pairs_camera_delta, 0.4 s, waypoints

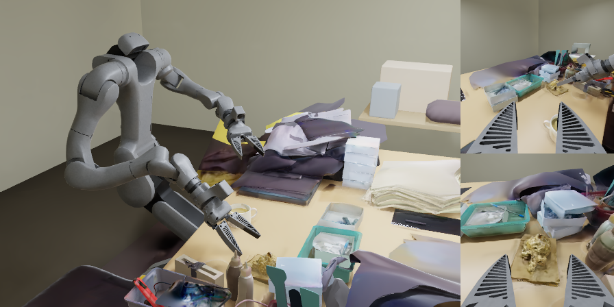R 57 285 1574, 69 71 -15, -49 30 -82, 114. L 82 3 1924, 33 61 -72, -94 12 -32, 80. Camera 892, 0 -94 -34

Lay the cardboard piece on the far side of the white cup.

R: position x=+65 y=+66 z=-13 grip=-5 | L: position x=+0 y=+0 z=+0 grip=+2
